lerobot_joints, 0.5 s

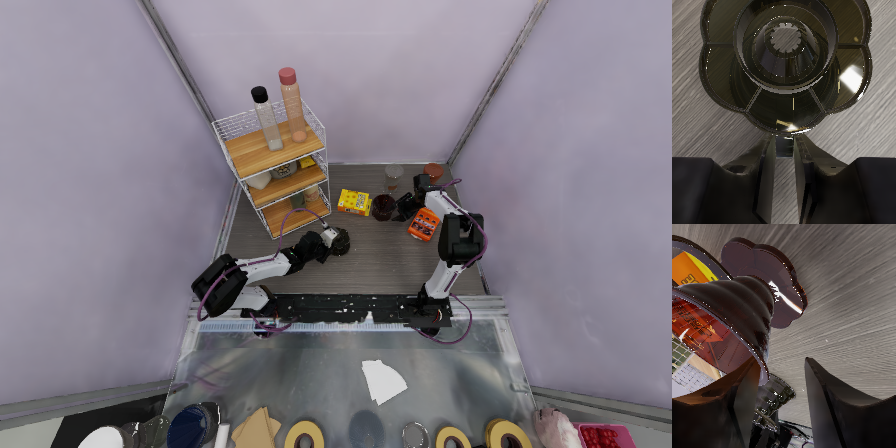R joints 1 105 73 -38 -19 55, 385 -214 72, 31 34 -89, -69 -56 -46, 38. L joints -46 76 26 12 0 0, 229 69 40, 54 -56 -63, -72 -70 0, 13. Camera -155 16 951, 49 2 -87, 0 -100 -2
{"right_j1.pos": 0.8, "right_j2.pos": 105.2, "right_j3.pos": 73.4, "right_j4.pos": -38.5, "right_j5.pos": -19.2, "right_j6.pos": 54.9, "right_grip.pos": 45, "left_j1.pos": -46.0, "left_j2.pos": 76.2, "left_j3.pos": 25.9, "left_j4.pos": 11.7, "left_j5.pos": -0.1, "left_j6.pos": 0.1, "left_grip.pos": 15}

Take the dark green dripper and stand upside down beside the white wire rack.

{"right_j1.pos": 1.8, "right_j2.pos": 107.7, "right_j3.pos": 74.6, "right_j4.pos": -33.7, "right_j5.pos": -18.6, "right_j6.pos": 54.8, "right_grip.pos": 44, "left_j1.pos": -45.8, "left_j2.pos": 79.1, "left_j3.pos": 24.1, "left_j4.pos": 17.7, "left_j5.pos": 0.1, "left_j6.pos": 0.2, "left_grip.pos": 0}
